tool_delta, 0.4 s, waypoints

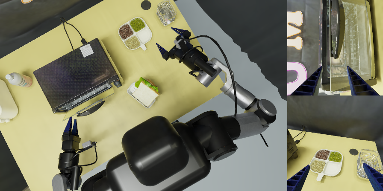R 104 1123 368, -68 29 67, 70 -4 72, 103. L -337 1159 -31, 7 23 97, 13 96 -24, 50. Camera 1347, 0 100 8, 100 0 0

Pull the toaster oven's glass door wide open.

L479495508489500493501
